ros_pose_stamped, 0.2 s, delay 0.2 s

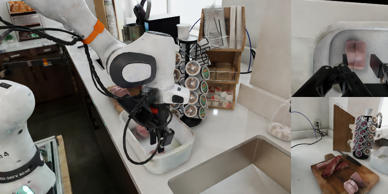R 399 -136 66, -10 -5 -99, -8 100 -4, 43. Camera 199 -550 512, 34 80 -50, 90 -43 -8
pose: {position: {x: 0.3992, y: -0.1359, z: 0.0660}, orientation: {x: 0.038, y: -0.998, z: 0.024, w: 0.053}}
gripper: {position: 0.0429}

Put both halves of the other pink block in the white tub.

pose: {position: {x: 0.4006, y: -0.0742, z: 0.1425}, orientation: {x: 0.024, y: -0.999, z: 0.000, w: 0.031}}
gripper: {position: 0.0435}
